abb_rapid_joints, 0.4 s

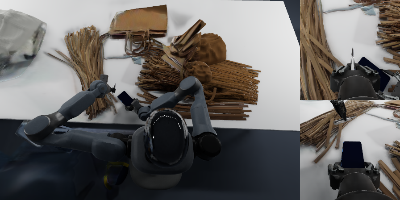R joints -164 -91 86 100 107 6 54, 367 236 18, 50 50 -71, 70 -71 -1, 82. L joints -63 -11 111 -116 -122 41 -36, 435 349 119, 34 -4 -94, -13 -99 0, 14. Camera -22 38 1215, 33 2 -95, 1 -100 -2
T_ROB_R: MoveAbsJ [-163.6,-91.4,85.9,99.9,107.4,6.4,54.4], vmax, fine, tool0;
T_ROB_R: g_MoveTo 82.3;
T_ROB_L: MoveAbsJ [-63.2,-10.8,111.0,-115.6,-122.2,41.5,-35.6], vmax, fine, tool0;
T_ROB_L: g_MoveTo 14.0;

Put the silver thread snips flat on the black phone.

T_ROB_R: MoveAbsJ [-164.6,-91.5,85.7,98.9,106.5,6.4,54.0], vmax, fine, tool0;
T_ROB_R: g_MoveTo 41.2;
T_ROB_L: MoveAbsJ [-63.2,-10.7,111.1,-115.6,-122.2,41.5,-35.6], vmax, fine, tool0;
T_ROB_L: g_MoveTo 0.0;
